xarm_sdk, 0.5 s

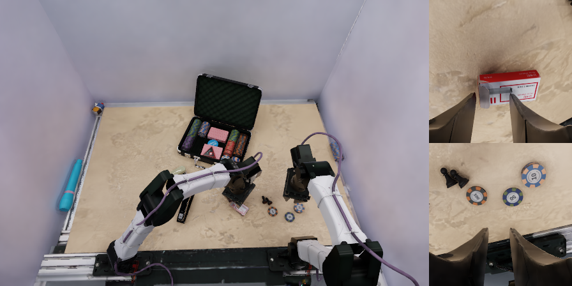R 186 -295 126, 21 -7 -97, -30 -96 1, 24. L 214 -105 28, 6 -24 -97, -64 -75 15, 35. Camera -147 -5 1000, 55 -2 -83, -3 -100 1
right.set_servo_cartesian([185.8, -294.6, 126.4, 179.6, -12.9, -17.1])
right.set_gripper_position(238)
left.set_servo_cartesian([213.6, -105.0, 27.6, 171.4, -11.2, -38.9])
left.set_gripper_position(343)

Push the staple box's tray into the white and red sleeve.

right.set_servo_cartesian([185.7, -294.6, 126.3, 179.6, -12.9, -17.1])
right.set_gripper_position(243)
left.set_servo_cartesian([210.7, -110.9, 22.8, 172.3, -11.1, -38.7])
left.set_gripper_position(291)
